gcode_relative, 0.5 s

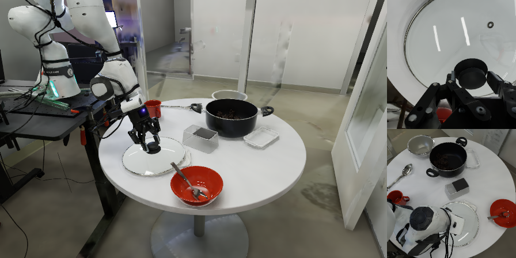R 540 -250 55, 35 -11 -93, 42 91 5, 55. Camera 838 -971 549, -16 86 -48, 98 19 0

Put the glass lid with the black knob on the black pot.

G91 G1 X0.0 Y0.0 Z3.3 A-0.1 B0.0 C0.1 S5.2
